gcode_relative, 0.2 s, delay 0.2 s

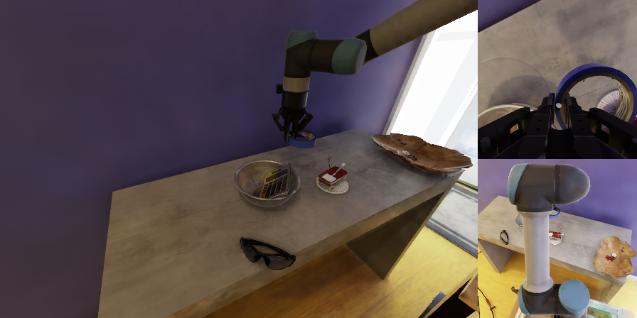R 587 318 148, -1 -1 -100, -47 -88 1, 11. Camera 120 759 452, 75 -39 -54, -47 -88 -2

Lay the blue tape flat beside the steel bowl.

G91 G1 X-0.7 Y1.2 Z-20.6 A0.0 B0.0 C0.0 S0.0
